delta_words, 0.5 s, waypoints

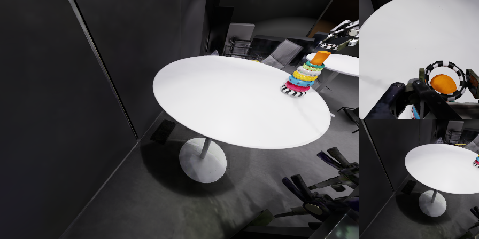R 602 109 517, -81 58 -10, -13 -1 99, 59. Camera 328, 1 73 69, 100 -1 0

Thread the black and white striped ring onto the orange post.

R left 2 down 3 away 1 tipnear 1 close 14
